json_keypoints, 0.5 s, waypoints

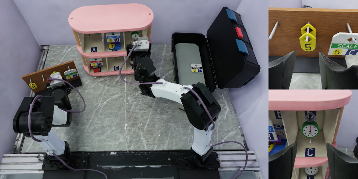R 478 -25 293, 98 6 21, 6 -100 2, 52. L 377 379 115, 91 41 -4, 41 -91 -1, 41. Camera -185 13 961, 52 -3 -85, -2 -100 2
{"right": {"points": [360.6, -32.1, 268.4, 475.7, 11.1, 292.5, 479.7, -61.0, 294.2]}, "left": {"points": [267.8, 330.1, 119.9, 389.6, 351.4, 115.0, 364.9, 406.8, 115.5]}}

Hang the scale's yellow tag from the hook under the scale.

{"right": {"points": [361.0, -33.8, 269.3, 475.7, 11.0, 293.2, 480.5, -62.0, 295.0]}, "left": {"points": [282.6, 337.5, 123.0, 405.0, 357.0, 121.7, 380.1, 414.0, 120.9]}}
